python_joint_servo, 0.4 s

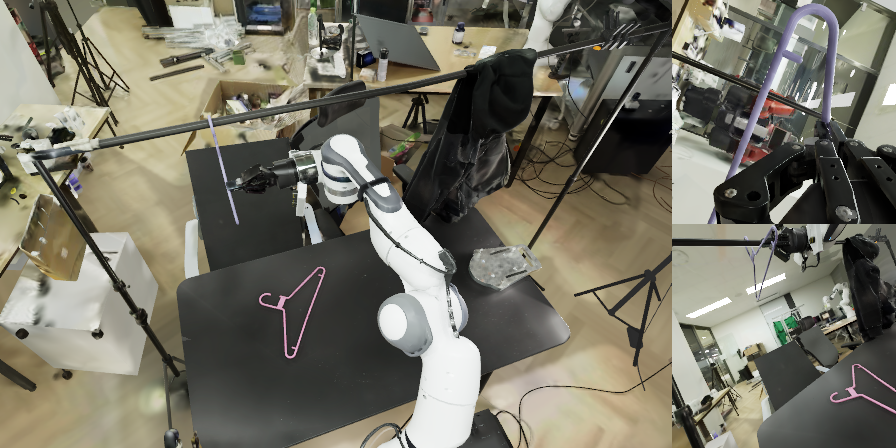R joints -29 44 50 -63 58 103 -27, 722 257 627, -3 100 -2, -38 0 93, 6. Camera -96 239 1380, 62 -20 -76, -30 -96 1
arm.servo_j([-0.498, 0.766, 0.867, -1.092, 1.007, 1.796, -0.467])
arm.gripper.move(0.006)

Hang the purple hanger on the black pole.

arm.servo_j([-0.499, 0.766, 0.867, -1.090, 1.007, 1.793, -0.466])
arm.gripper.move(0.045)
